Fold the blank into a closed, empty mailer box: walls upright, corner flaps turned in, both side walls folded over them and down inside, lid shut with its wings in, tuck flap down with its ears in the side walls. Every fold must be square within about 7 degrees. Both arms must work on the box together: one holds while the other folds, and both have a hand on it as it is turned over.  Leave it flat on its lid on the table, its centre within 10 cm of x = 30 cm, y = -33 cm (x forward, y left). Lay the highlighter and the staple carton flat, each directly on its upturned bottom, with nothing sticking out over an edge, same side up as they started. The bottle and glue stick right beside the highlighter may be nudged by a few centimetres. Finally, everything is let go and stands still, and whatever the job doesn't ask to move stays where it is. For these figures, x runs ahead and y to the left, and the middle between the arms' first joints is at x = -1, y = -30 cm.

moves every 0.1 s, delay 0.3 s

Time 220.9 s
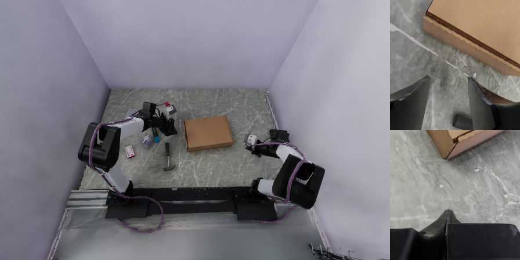C559 R577703347436562545534470589000 L477698370575558532553476419050

R473492493487493524500 L514476473524510492500
R468492501486494525500 L516482476523509492500
R464492506486495526500 L520485481522509492500
R463491501486496525500 L518483493519507493500
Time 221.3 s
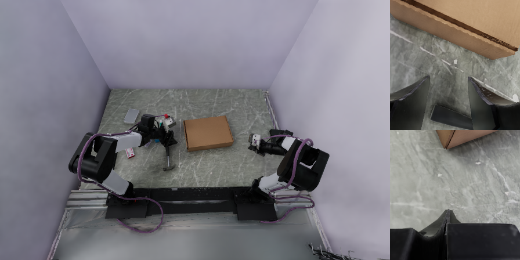C559 R581705348431562538527473593000 L479701357578553533547484413050

R464492499485498525500 L519486505516504494500
R467490498484499524500 L520486515513502494500
R467490499484499524500 L520493515510501495500
R468490495483500523500 L517494511507501495500
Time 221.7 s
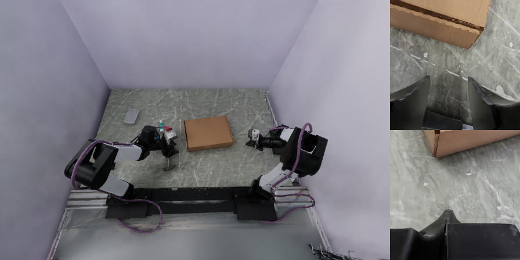C559 R578706355424558530520477595000 L483704347582547532540493409050

R469490490482501523500 L511486511507500495500
R470490488482501522500 L508481511507500494500
R471490489481501522500 L506479509507500495500
R471490488481501522500 L505481507506501495500
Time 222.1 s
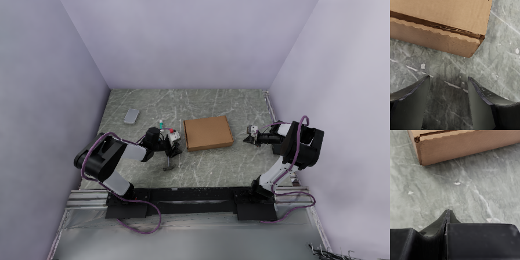C559 R576707361421555527517477596000 L486708348583546533539496408050

R472490487481501521500 L505483505505501496500
R472490487481502521500 L505483505504501496500
R472490487482502520500 L505484505504501496500
R474489484482502520500 L504485504503501496500
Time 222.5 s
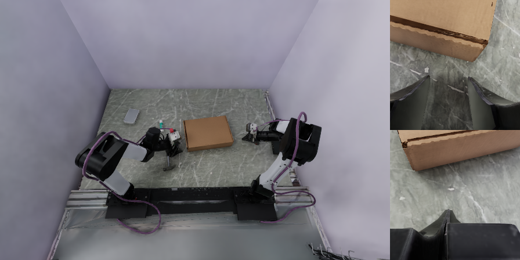C559 R575707364419553525516479597000 L487707349583544535540498408050

R475489482482503519500 L504486504503501497500
R477488480482503519500 L503490503502501497500
R477489479482503518500 L503494501
R477489479482503518500 L502497501
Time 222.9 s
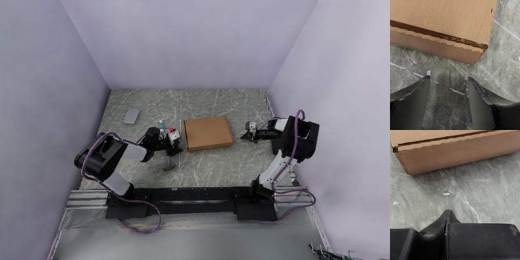C559 R573708366417551523515480597000 L487705350583542536540499408050

R477489480483503518500 L502499501
R479489480484503517500
R482488482486503514500
R486488485488502511500
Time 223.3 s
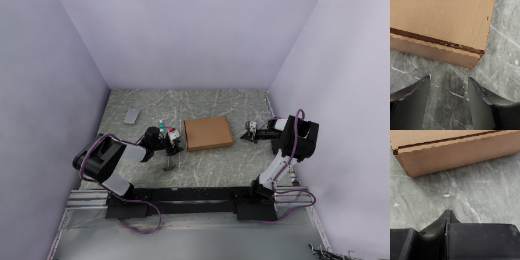C559 R572708365416550522515483597000 L488704350584540535539499408050

R490491487490501508500
R493493489493501506500 L499502500
R496497491495500503500 L499502500
R498499493496500501500 L500502499
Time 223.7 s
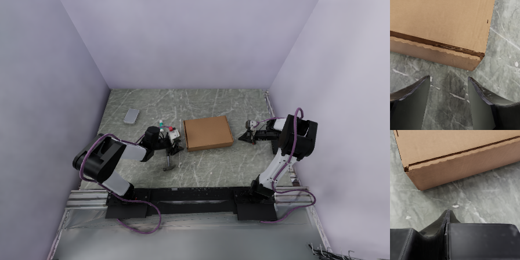C559 R569706363412543520519492598000 L488703351585539536539499408050

R500501495 L500502499
R500501497 L500502499
R501502499 L499502500
R501502499 L499502500
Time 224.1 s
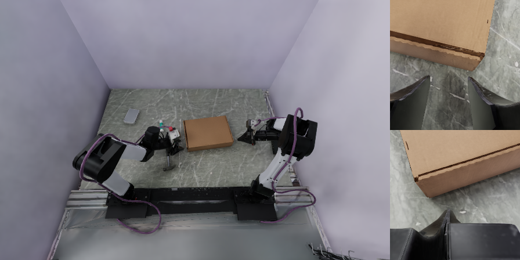C559 R567704361410540518519499598000 L488703351585539536539499408050

R501502500
R501502500 L500502499
R501502500
R501502500
R501502500
R501502500
R501502500
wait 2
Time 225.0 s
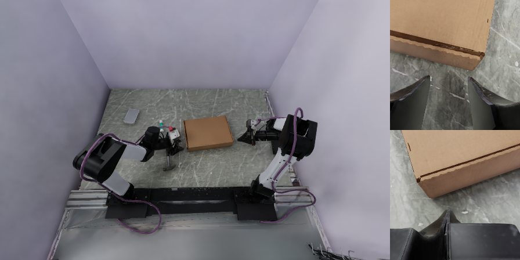C559 R567704361410540518520499598000 L488703351585540535539499408050

hold
hold
hold
hold
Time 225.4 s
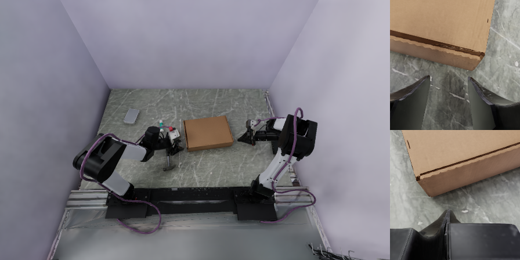C559 R567705361410541518519499598000 L488703351585540535539499408050

R494499500499499501500 L503500500500499501460
R489499501498499501500 L507500499500498500460
R484499501496499501500 L511499499500497500460
R482499502496499501500 L513499500501496500488
R483497503496500501500 L513498501501495500495
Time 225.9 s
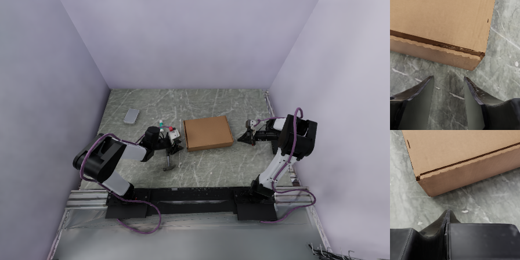C559 R567705361410541517519499598000 L489703350585540536539499408026

R483495505496500501500 L512497503502494500500
R487494505 L510497504501495500500
R489493504 L509496506502495499500
R492493504 L508497508501496499500
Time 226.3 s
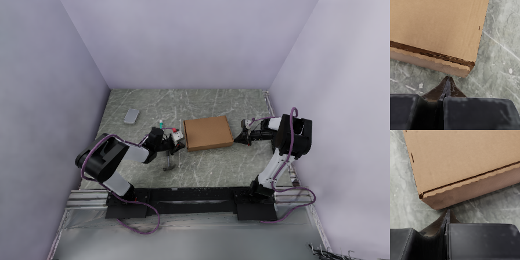C559 R561706360410542512516505599000 L493704349584540536540498408000

R491493503 L510495508502497499500
R492494503 L509493507
R492494501 L509491506503500498500
R490478498495501505500 L506474504496499493500
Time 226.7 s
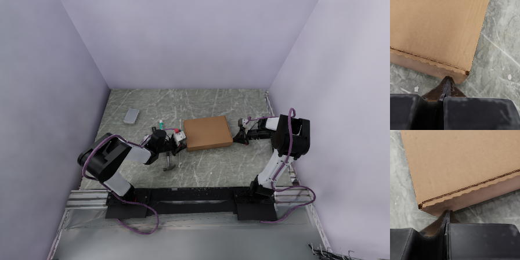C559 R558706360410543512516507598000 L495705349582542539544498410000

R488461496489502507500 L503458503489497489500
R487449494484504509500 L501446502483495485500
R485442494481504510500 L501437500480495482500
R485445490473509511500 L501444495474493481500
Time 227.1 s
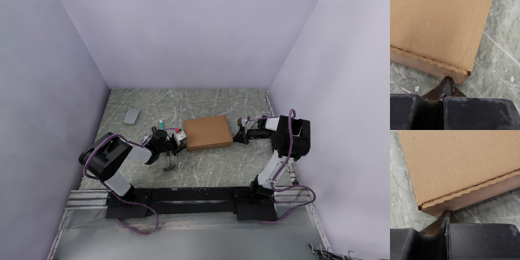C559 R558706361411544513518507598000 L495705349581543540546495412000

R485450487465512512500 L500456489468493481500
R484454486460515512500 L499464485463492481500
R484455487457516512500 L499465484461491481500
R485456489457517512500 L499464485461490481500
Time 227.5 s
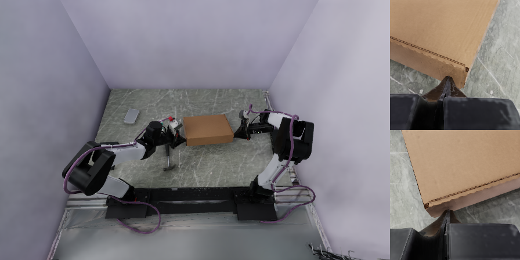C559 R557693361411544511524525594000 L493689352582538542554470421000

R486457489456518512500 L500463486462490480500
R486460490456518512500 L500465486462489480500
R486463490456518512500 L500468487462489480500
R487465491456519511500 L501469488462489480500
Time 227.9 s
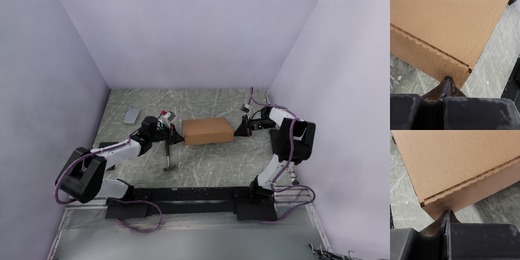C559 R556686360410544509534554577000 L491683350583539541556441442000

R487468492455519511500 L501469489463489479500
R487470492455519511500 L502468490464489479500
R488470493455519511500 L502468489465489478500
R488472493455519511500 L503469487465490478500
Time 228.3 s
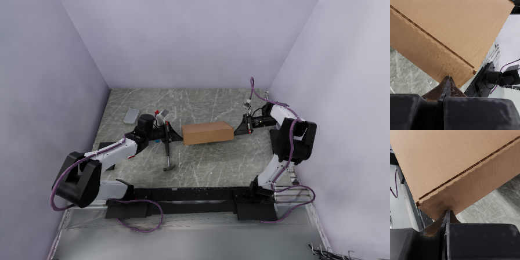C559 R555680357410543508543580541000 L489679349582542539551416483000

R487473492454519511500 L503470485464490478500
R486474492454519511500 L502475483463491478500
R485476491453518511500 L502479482462491478500
R484478492452518511500 L501486483461492478500
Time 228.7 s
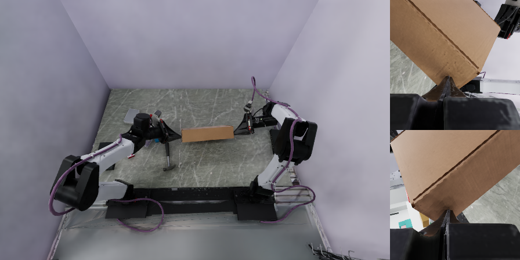C559 R554677356410543509544590507000 L487674349581541541538409515000

R484480494452518511500 L502490484460492478500
R484483498455517511500 L502493488463493480500
R484486502459515510500 L503494492467495481500
R483493514471510509500 L502498502478500486500
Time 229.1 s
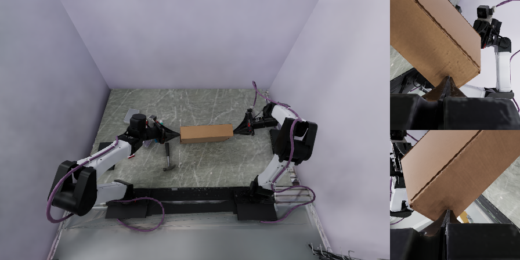C559 R553674356410543508537584461000 L485671349582540542514417554000

R482501524481506507500 L501505511486504490500
R480510535491501506500 L499513522496508496500
R480517544500498503500 L500511530504510499500
R480525547513492499500 L499517532515515507500
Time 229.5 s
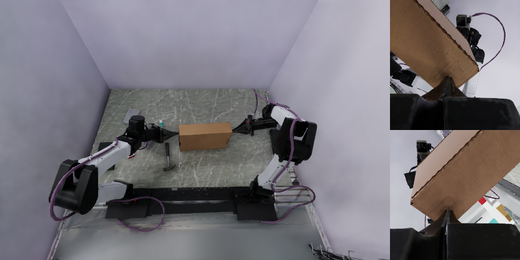C559 R551674358410543507528569433000 L482674352582542540497434575000

R479531545523487495500 L498524530524518514500
R480533541531483492500 L499527525530522519500
R481536536536481490500 L499531518531523521500
R482539530538479488500 L501535512531525523500
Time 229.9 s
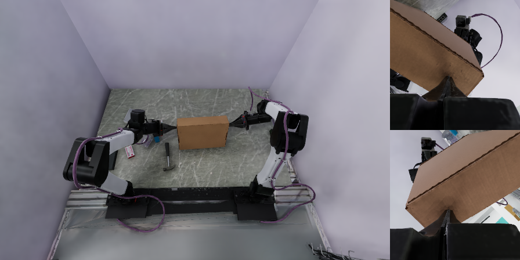C559 R548678369410542507528571435000 L480677364582542538500432573000

R483542526538477487500 L502539509530525524500
R484541522539476487500 L504540505530525525500
R485539519539475488500 L505538503530525525500
R487534516539474489500 L507532501531527524500
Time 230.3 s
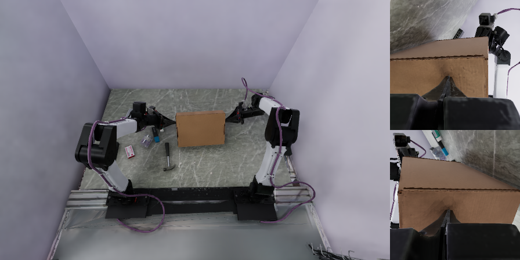C559 R546688382413549510544584468000 L477686377579547539528415545000

R489530517540474490500 L509527503532529523500
R489528517540473490500 L510525502532530523500
R489528517540472491500 L510525502532530523500
R490520513530478494500 L509517498523523517500
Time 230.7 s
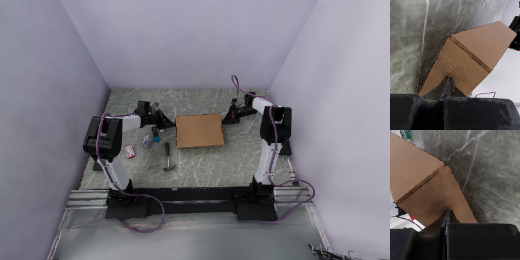C559 R544698385419557508558582499000 L476697380574556537552417520000

R490513509520485498500 L509509496515517510500
R503505507512491501500 L496500493508511504500
R514501508508493502500 L484496492504507502500
R526496509509492502500 L473491489505508503500
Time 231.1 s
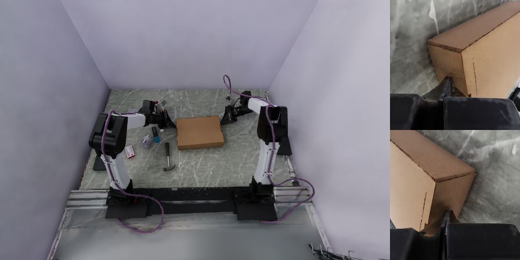C559 R543704388423564510562570535000 L477704381570561536569429487000

R534489510510491502500 L465485487507509504500
R529489508509493502500 L471484488506508503500
R516492504507494503500 L484483488505508501500
R503497500504495503500 L497486488503507500500
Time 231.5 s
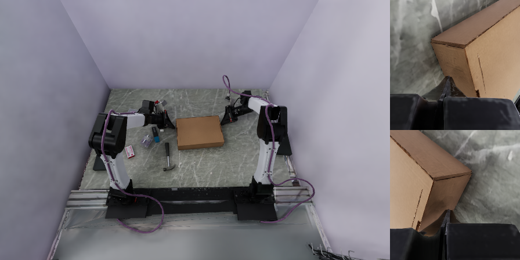C559 R546705389424564509561566544000 L473705381570562535571432479000

R497498500503496504500 L501490488501506499500
R497498502503497504500 L501490491501505499500
R497498503503497504500 L501489492502504499500
R497498503502498503500 L501490493502503499500
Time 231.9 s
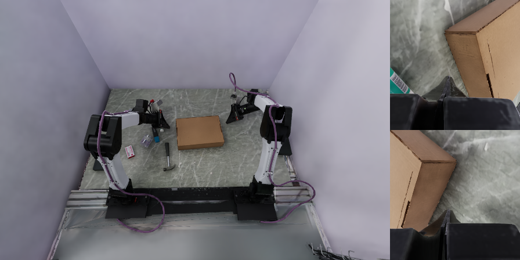C559 R553703390424564510560563548000 L468703380569563535572435475000

R498499503502498502500 L500491496
R499499502 L500496497
L499503497
L499506497
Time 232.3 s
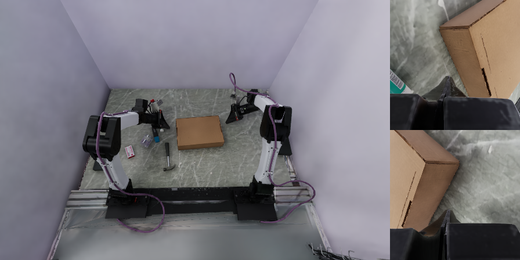C559 R553703391422562510558564551000 L468701379571562534570435471000

L499506498
L499505499
L499504500
L499503501
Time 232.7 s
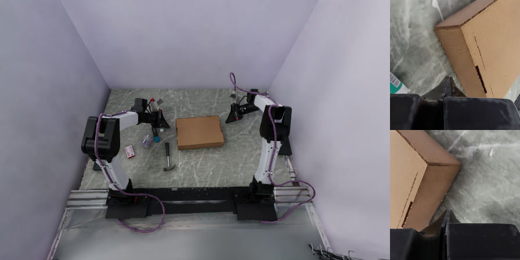C559 R552702391422561510556564552000 L468699378572561534570435470000

L499503501
L499503501
L499503501
L499503501
L499503501
L499503501
L500503501
L500502501
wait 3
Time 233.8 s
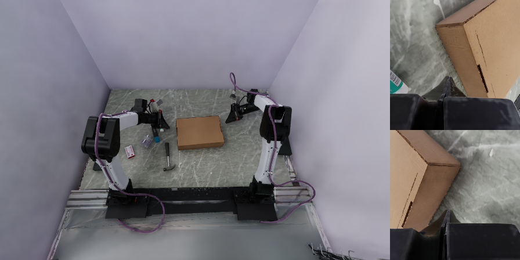C559 R552702391422561510556564552000 L468700378571561534570435471000

hold
R508484499502506492500 L496484500500500500540
R516467497504511484500 L492468500500500500540
R524455493506515477500 L488463499499495505535
R528444494511517473500 L486458500499491511505
R532449491512518471500 L482462496499485518500
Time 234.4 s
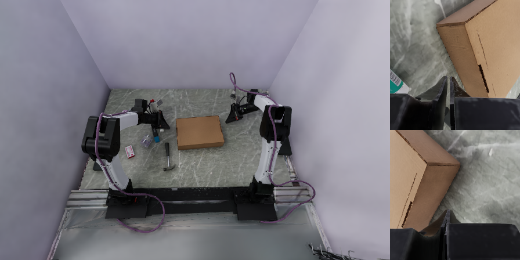C559 R553702390423563510558564550000 L468700377571562533570434472021

R536463486510519470500 L478470494496480524500
R539476482508520470500 L473482491493476527500
R541481481508521469500 L470490489492475529500
R542479482509522469500 L467494488492473530500
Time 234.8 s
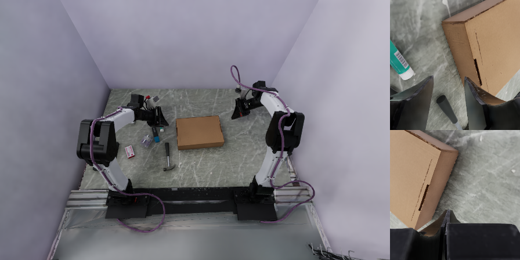C559 R560685387444578527579541546000 L462692378559571539580443482041

R543476483511522468500 L464494488492472531500
R534481491509517476500 L465493490493472531500
R526489498507512484500 L465492491494472532500
R517496503505508490500 L470497493496476528500
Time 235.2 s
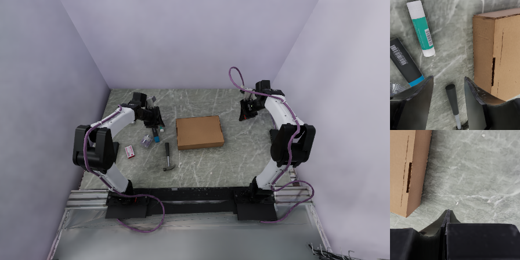C559 R568680380467587536592520535000 L456693374534585541592462503041

R512501504503506494500 L476505493496479524500
R509500503503505495500 L482506495497485517500
R508500504504504496500 L487504497498490512500
R506499503503503497500 L491496499500495508500
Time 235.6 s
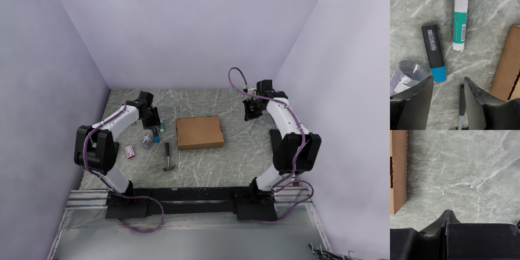C559 R573676378483589542596505527000 L449693372500592539596489527041

R504497503503502498500 L494492500501497506500
R502494503503501499500 L496492500501498504500
R500494502 L497492500501499504500
R499496501 L498493500501499503500
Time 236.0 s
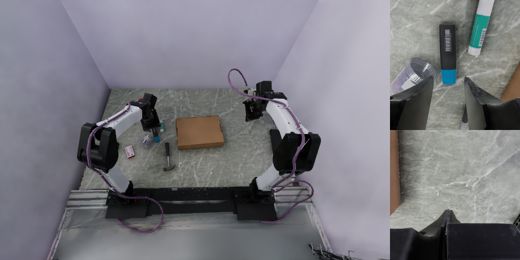C559 R575678378487589543597502525000 L446696371491593536594496534041

L499494500
L499496500
L499497500
L500498500
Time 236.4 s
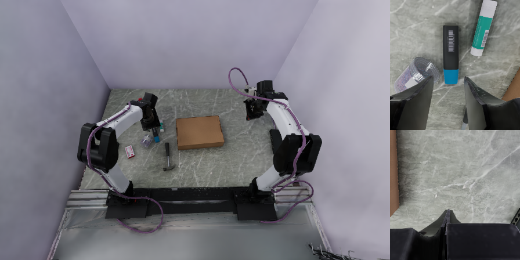C559 R576676379488588545597501524000 L446695371488592536594499535041

hold
L500498501
L501498501
L500498501
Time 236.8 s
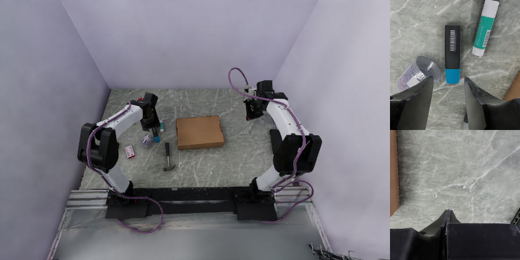C559 R575676379488588546597501524000 L445695371486592536593500536041

hold
hold
L501498501
L501498501
L501498501
hold
hold
R501502499
R501502499
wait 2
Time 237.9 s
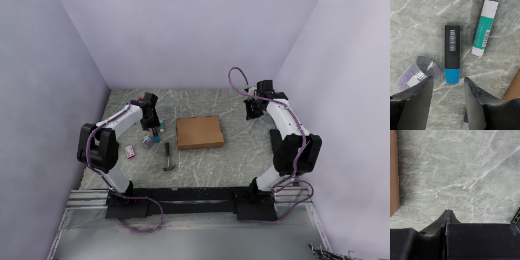C559 R575676379488588546597500524000 L445694371486592536593500536041

L500511505
L500522510
L500529512
L499537511
L498541505497501501500
L496541500496501501500
L495538497496501501500
L495534497497501501500
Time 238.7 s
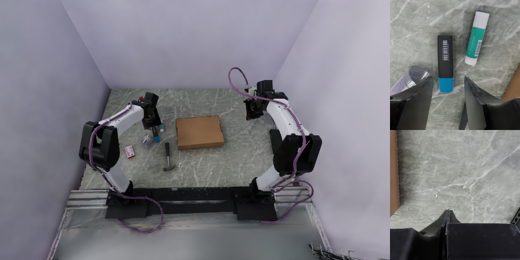C559 R575676379488588546597501524000 L447697375488591540593497535041

L495532497497500501500
L495528496496500501500
L495527496496500501500
L494527495496500501500
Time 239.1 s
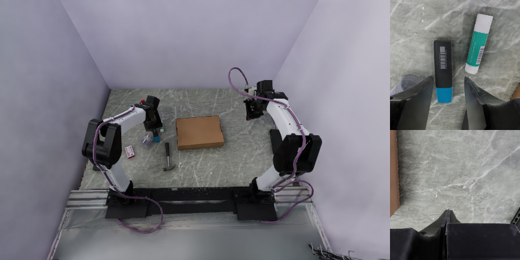C559 R575676379488588545597501524000 L447703376488591540594497535041

L494529493495500501500
L494530492495500502500
L494528493495500502500
L494525492495500502500
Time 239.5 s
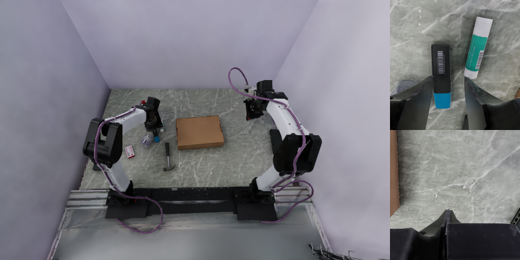C559 R575676379488588545597501524000 L447705377488591541594496535041

L494522493495500502500
L494521492495500502500
L494521492495500502500
L494521492495500502500
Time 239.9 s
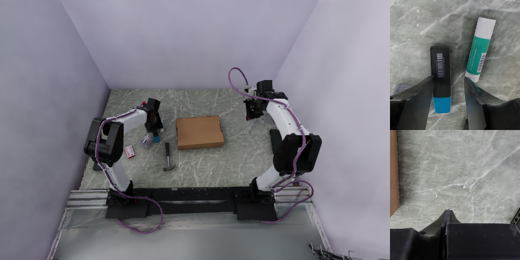C559 R575676379488588545597501524000 L447707377488591541594496535041

L494519492495500502500
L495513494496500501500
L498506496
hold
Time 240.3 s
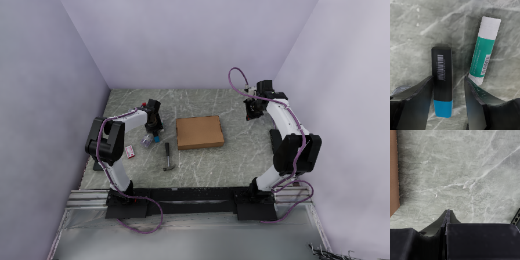C559 R575676379488588545597501524000 L446710376487592538594498535041

hold
L499500499500500500494
L499500499500500500494
L499500499500500500488
